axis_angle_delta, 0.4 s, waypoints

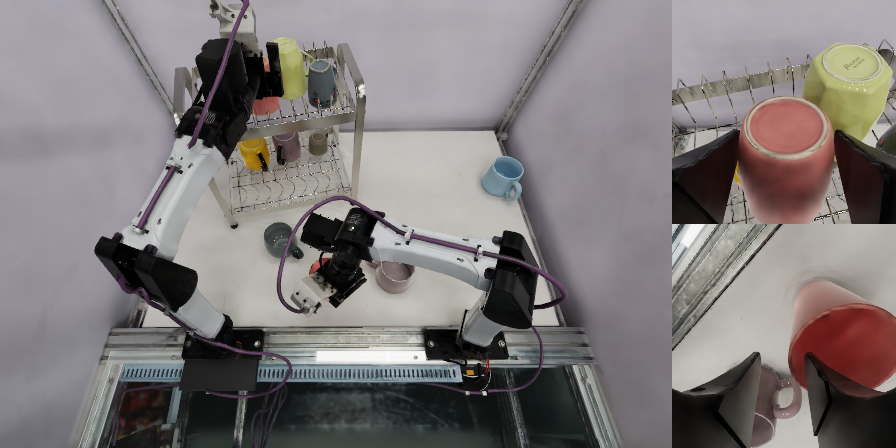R 112 6 134, -24 25 -94, 70 72 1, 37. L 492 183 437, 100 -2 -8, -2 -100 -5, 75. Camera -125 2 848, 50 2 -87, 0 -100 -2

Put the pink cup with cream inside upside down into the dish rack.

right position: 0.2 1.2 -1.6; rotation: 0.91 -0.33 -0.25 1.7; gripper: 3.8
left position: -0.9 0.4 1.0; rotation: -0.41 -0.91 -0.01 6.2; gripper: 3.4
